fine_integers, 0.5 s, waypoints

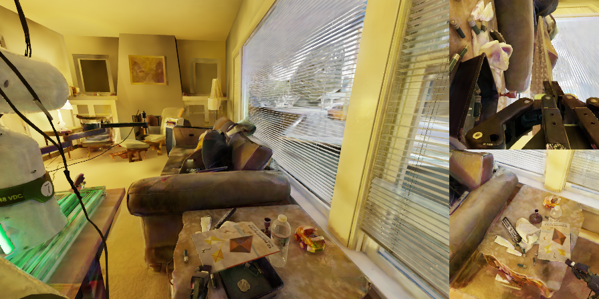R 401 -120 166, 40 92 -6, 3 5 100, 5. Camera 346 -469 579, 26 93 -27, 96 -26 2
40104,-12047,16646,4396,20591,19521,522

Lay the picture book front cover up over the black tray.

42557,-12904,9382,4919,19999,19819,0
